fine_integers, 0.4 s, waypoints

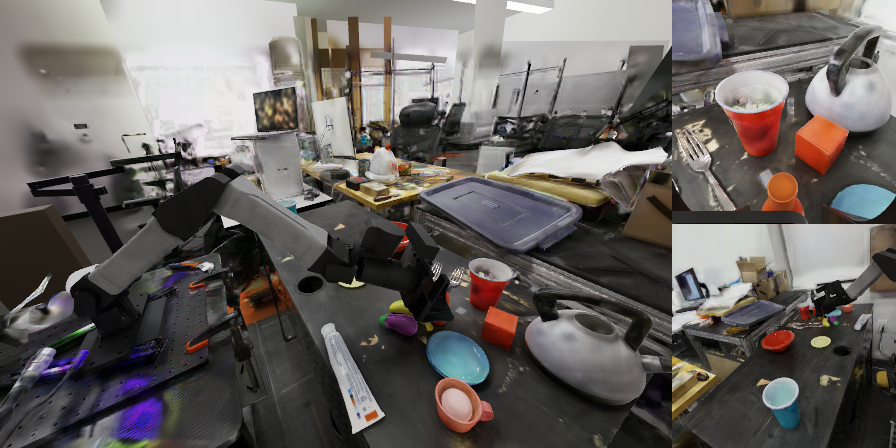R 599 -310 45, 82 -43 -38, -46 -89 0, 62. Camera 267 -546 419, 39 82 -42, 88 -47 -9
59942,-31041,4466,23412,-5658,15705,6223

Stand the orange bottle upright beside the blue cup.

60067,-31120,4313,23487,-5625,15746,6246
